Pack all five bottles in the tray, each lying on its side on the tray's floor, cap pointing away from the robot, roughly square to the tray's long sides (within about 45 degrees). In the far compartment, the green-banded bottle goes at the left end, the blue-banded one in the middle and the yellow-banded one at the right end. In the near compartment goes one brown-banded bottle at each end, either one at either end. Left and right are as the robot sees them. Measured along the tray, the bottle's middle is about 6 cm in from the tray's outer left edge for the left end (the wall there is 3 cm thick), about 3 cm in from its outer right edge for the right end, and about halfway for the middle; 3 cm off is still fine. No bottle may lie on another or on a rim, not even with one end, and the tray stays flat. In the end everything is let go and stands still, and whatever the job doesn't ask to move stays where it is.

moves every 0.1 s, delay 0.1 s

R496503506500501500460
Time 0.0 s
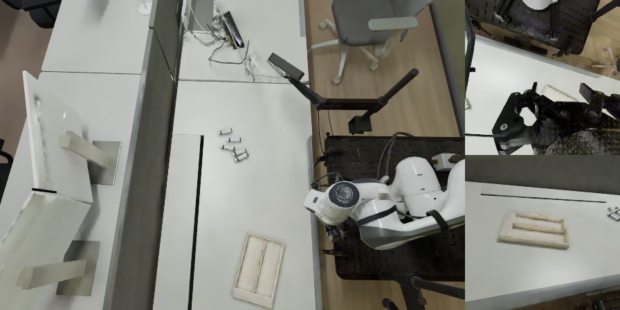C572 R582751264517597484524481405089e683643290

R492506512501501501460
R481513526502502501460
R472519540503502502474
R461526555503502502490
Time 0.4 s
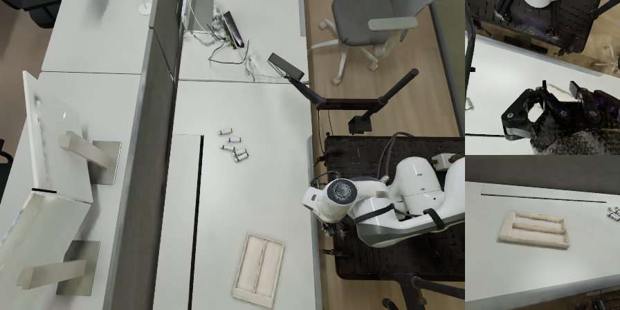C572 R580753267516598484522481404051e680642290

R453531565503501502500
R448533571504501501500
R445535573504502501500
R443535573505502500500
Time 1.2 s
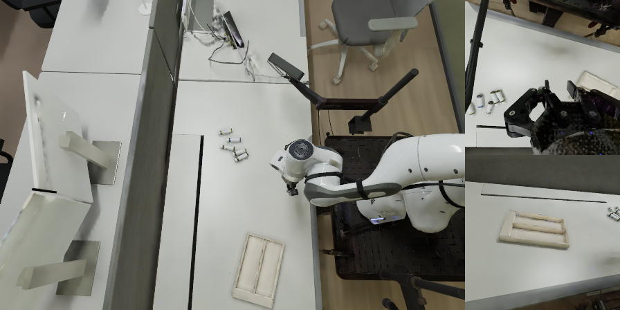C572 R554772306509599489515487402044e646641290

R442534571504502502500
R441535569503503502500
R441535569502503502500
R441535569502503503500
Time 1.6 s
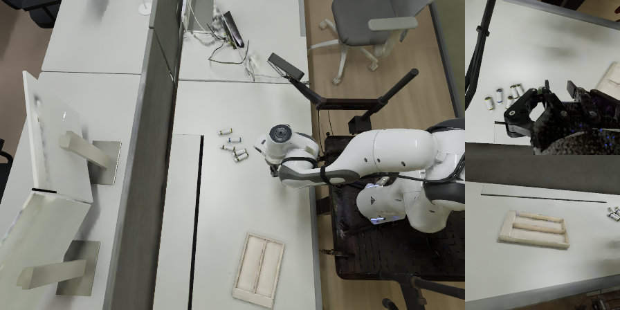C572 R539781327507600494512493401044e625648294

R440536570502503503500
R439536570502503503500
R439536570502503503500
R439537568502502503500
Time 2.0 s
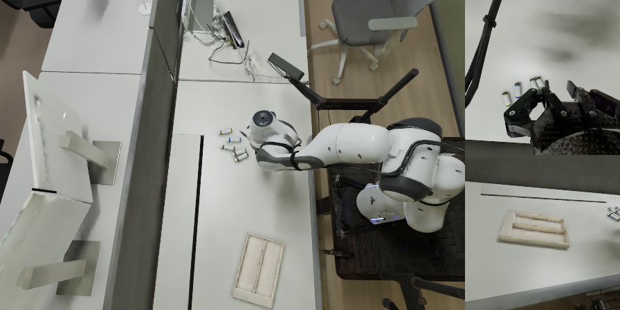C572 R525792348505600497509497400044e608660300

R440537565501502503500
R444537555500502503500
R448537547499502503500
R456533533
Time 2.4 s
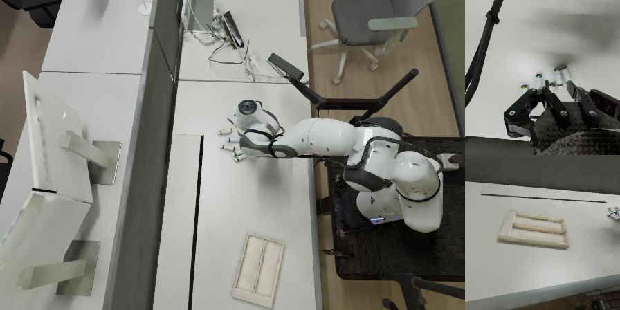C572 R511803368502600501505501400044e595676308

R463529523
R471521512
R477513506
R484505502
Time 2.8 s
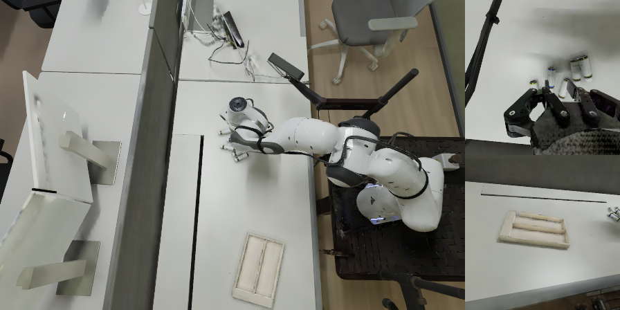C572 R503812376501600502505502400044e589690314

R489499499
R492497498498501502500
R494496498498501501500
R495496497497501501500
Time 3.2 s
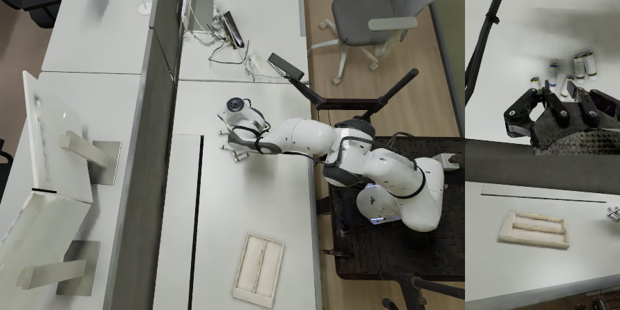C572 R500814376501600502505502400044e588693315

R495496497497501501500
R496497498
R498499499
hold
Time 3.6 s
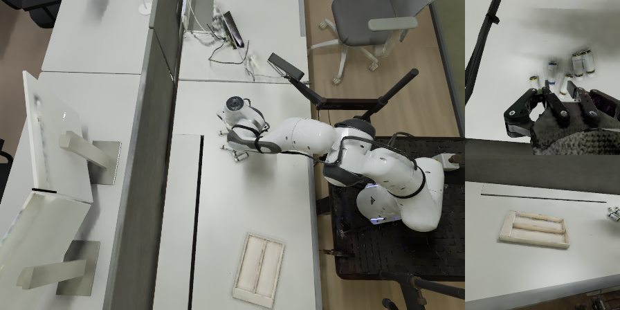C572 R499813376500600500504500400044e588693315

hold
hold
hold
hold
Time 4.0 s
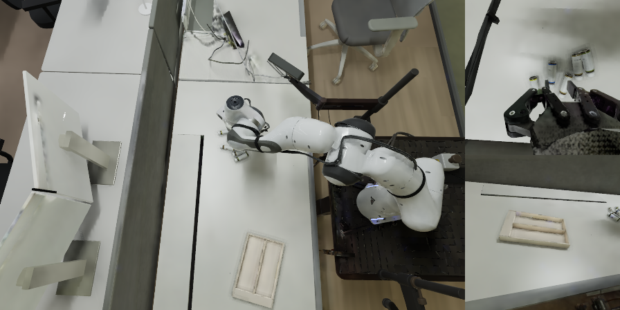C572 R499813376500600499504499400044e588694316

hold
hold
hold
R499512506
R498524512
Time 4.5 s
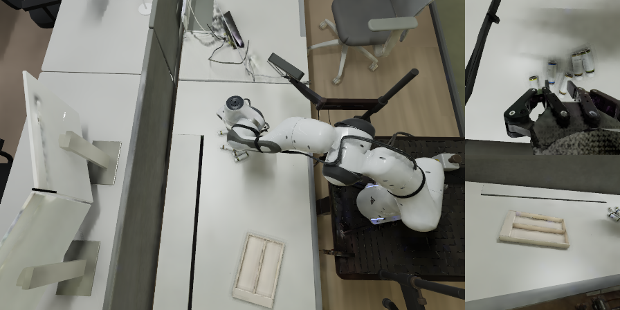C572 R499813376500600499504499400044e588695316

R498538512
R498547509
R497544506
R495536504
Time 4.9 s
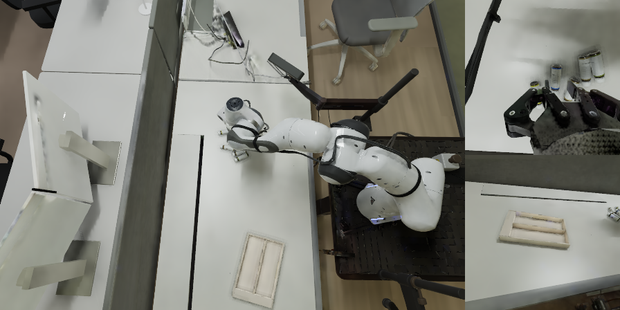C572 R500823378502600498504498400044e587701318

R494523503
R495512502
R497502501
R499496500
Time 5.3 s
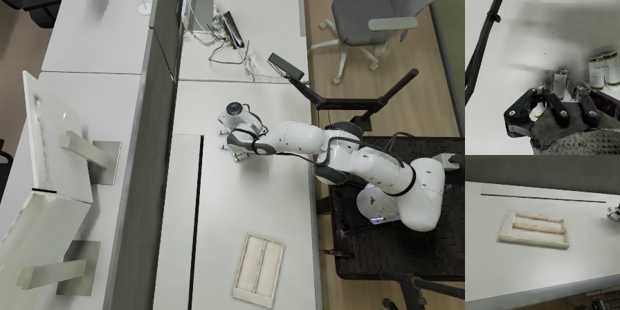C572 R500831378502600499505498400044e586707319

R499495500
R500496500
R500496500
R500496500
R500496500
R500496500
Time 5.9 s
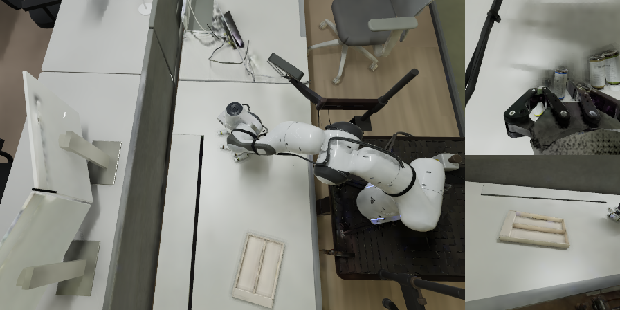C572 R500831378501600499505499400044e586708319

R501496499
R503497498
R504497498
R504498498
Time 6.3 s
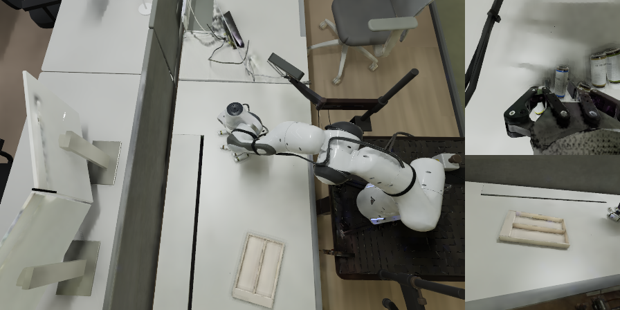C572 R499831378500600500505500400044e586707319

R503498498
R502499499
hold
hold
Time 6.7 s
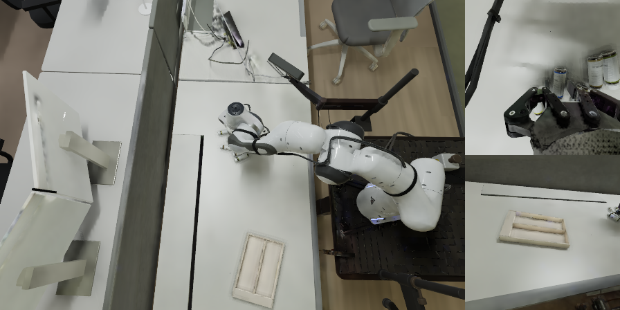C572 R500830378500600499504499400044e586705319

hold
hold
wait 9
R499501501501499500460
R499501501501499500460
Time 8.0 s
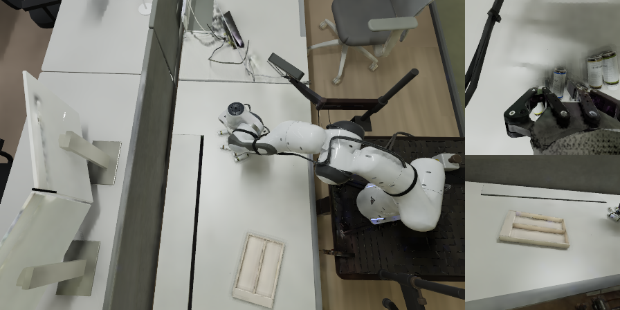C572 R500830378500600499504499400043e586705319

R499501501501500500460
R499501500501500500475
R500501500500500500477
R500500500500500500478
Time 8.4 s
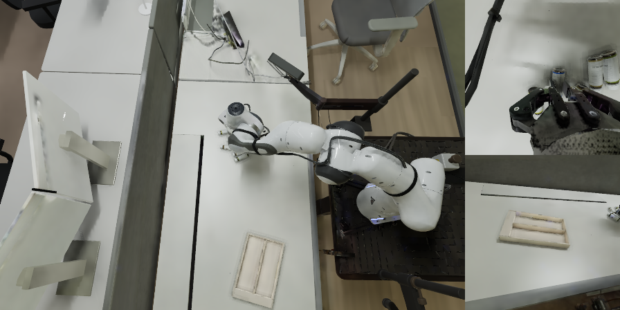C572 R500830378500600500505500400023e586705319

R501492500500500500478
R502484500
R505464495
R508444490
R515440463500501499490
R522443437500502498490
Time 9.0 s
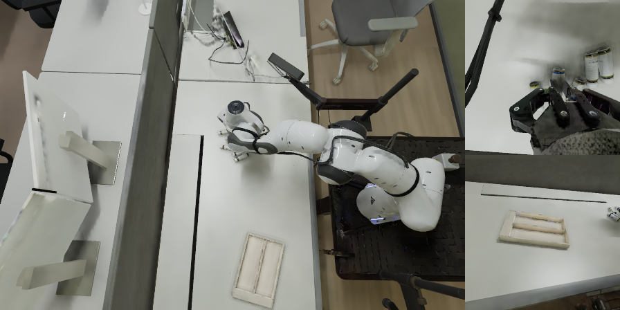C572 R498823377498600500505500400023e587700317

R528460413500504497490
R531476401500506497490
R534488399501507497490
R534493403501508498490
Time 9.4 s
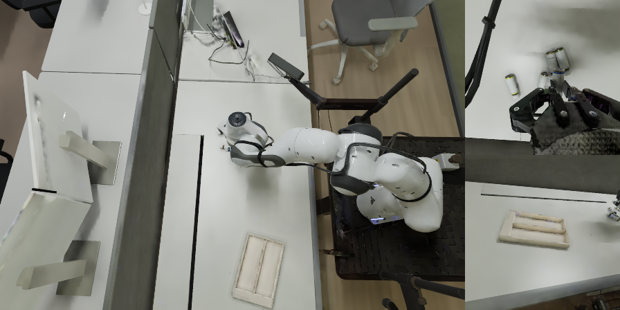C572 R500813354498600499504499400023e589684305

R533493408501508498490
R531491411501508499490
R529489411501509499490
R527488411500509499490
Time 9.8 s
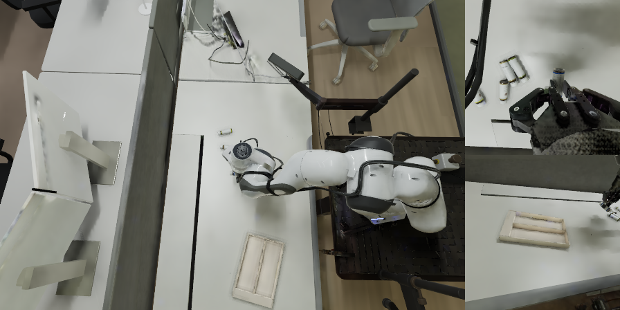C572 R506814323500600500499500400023e593675291

R526488411500509500490
R525488412500509500490
R524489412500510500490
R523489411500510500490
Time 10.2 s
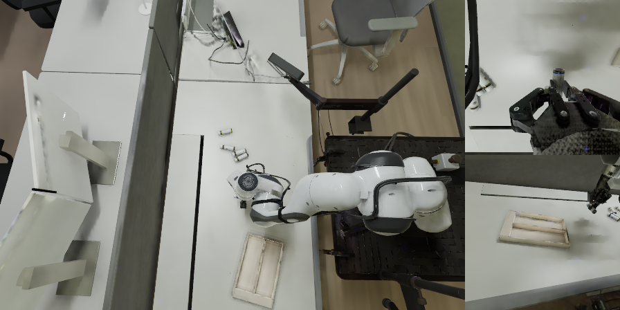C572 R511814295500600500493500400023e597670279

R522490411500510500490
R521490412500509500490
R520490413501509500490
R519491413501509500490
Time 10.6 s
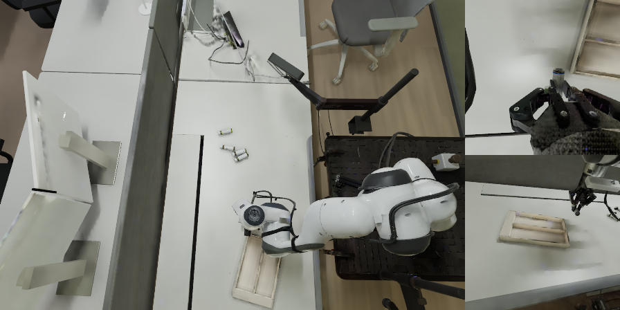C572 R516813265500600499486499401023e601668267

R518491414501508500490
R516491416501508500490
R508496424501507500490
R502502432501507500490
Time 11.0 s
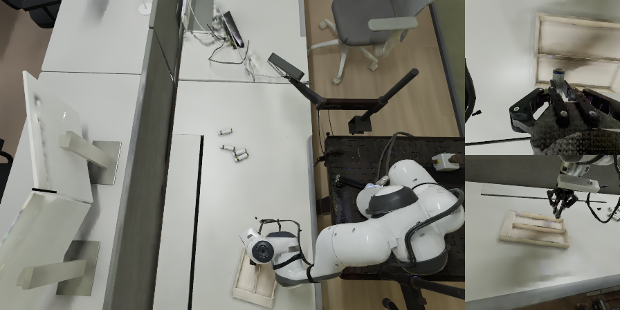C572 R522813237500600499480499402023e606668256

R493513453502506499490
R485522470502506499490
R482524487502505499490
R482522496502504498490
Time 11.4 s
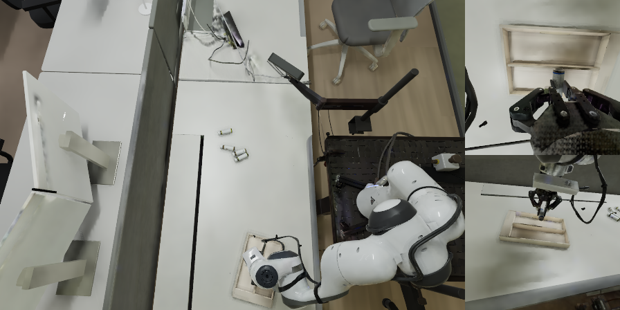C572 R522815220499600498477498403023e607672249

R487513499502503498490
R491505500501503498490
R495499500501503499490
R497496500500503499490
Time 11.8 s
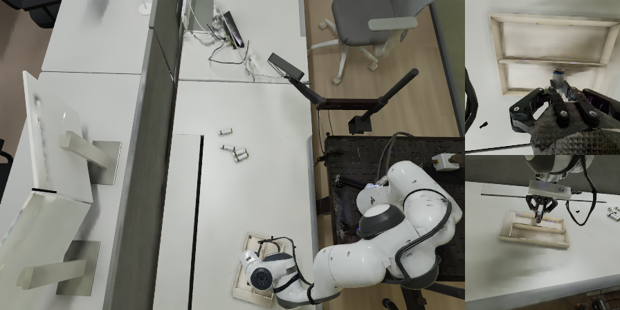C572 R519820220499600500476499403023e604677247

R498496500500503498490
R499496501501503498490
R499497501501503498490
R499498501
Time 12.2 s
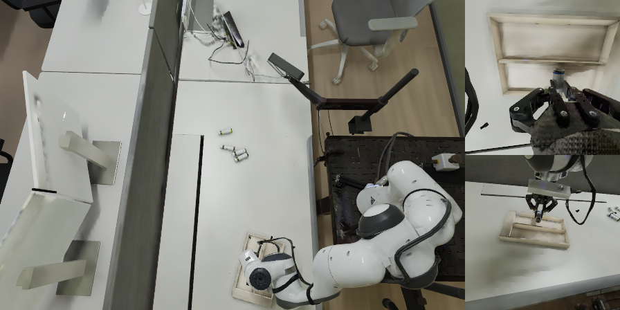C572 R518820220500600500475500403023e603677247

hold
hold
hold
hold
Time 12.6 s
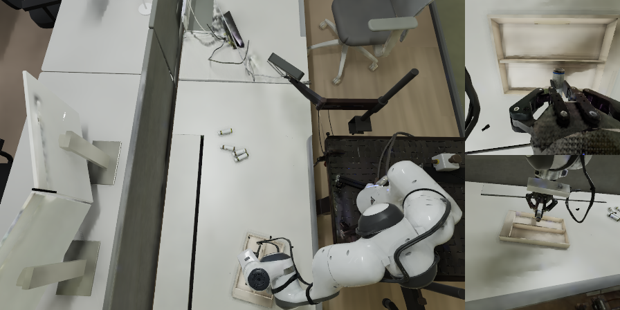C572 R518819220500600500473500404023e603678247

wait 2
R499506498
R499512496
R498519496
R496524496
R494525498
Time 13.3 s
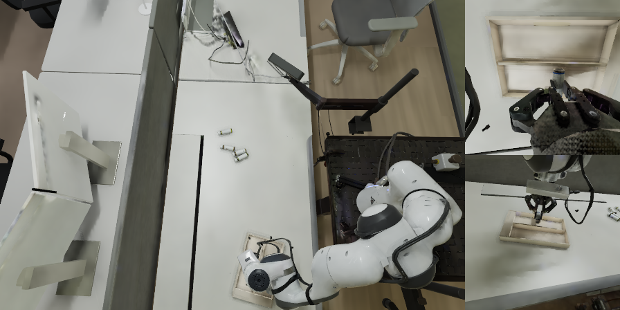C572 R519821219501600501474501404023e602679247

R493523498
R493517498
R494512498
R496506498498500503490
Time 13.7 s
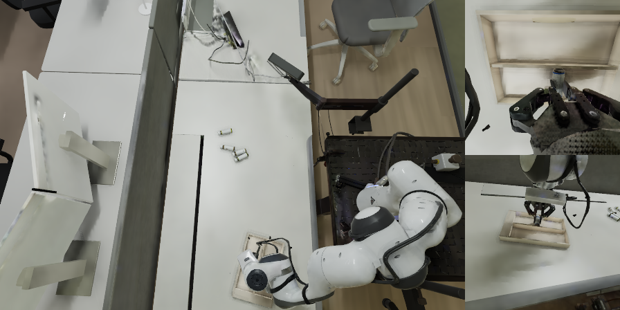C572 R519827219502600501474502404023e600683246

R497502498498500503490
R497500499
hold
hold
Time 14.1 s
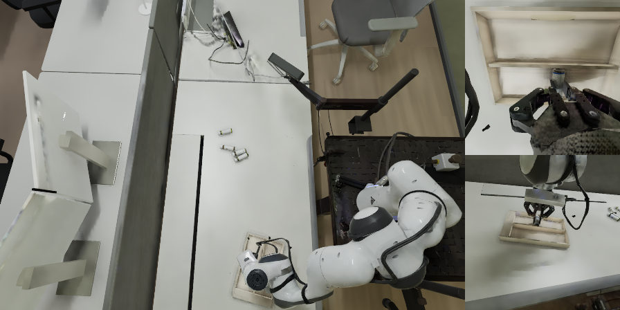C572 R518828219501600501474501404023e600684246

hold
hold
R502501500
R502501500
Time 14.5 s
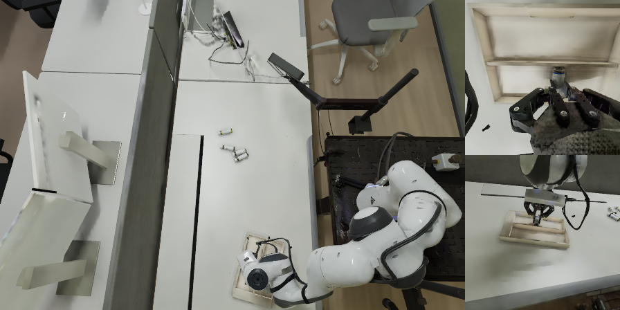C572 R517828219500600501474500404023e600684246

R502500500
hold
hold
hold
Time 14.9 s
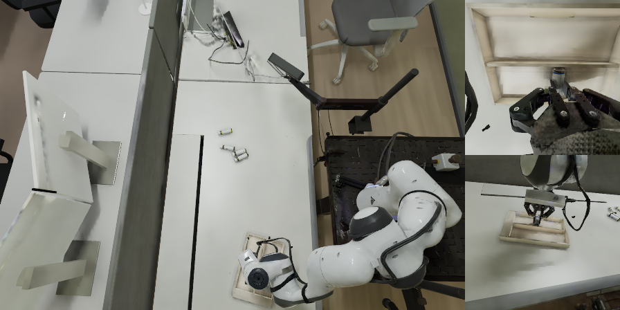C572 R518828219500600500473500404023e600684246

hold
hold
R502499500500499499521
R502499500500500499521
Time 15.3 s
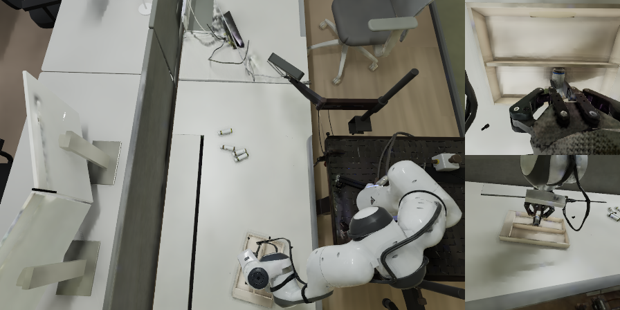C572 R518828219500600500474500404023e600684246

R502499500500500499521
R501499500501500499512
R501491500
R502483501
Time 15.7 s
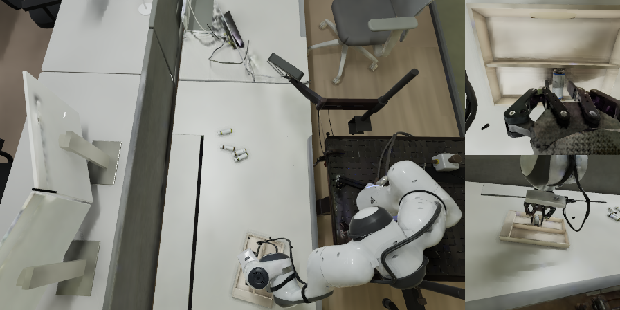C572 R518829219500600500474500404044e600683246

R503465505
R505450511
R502449537
R499454562502499500500
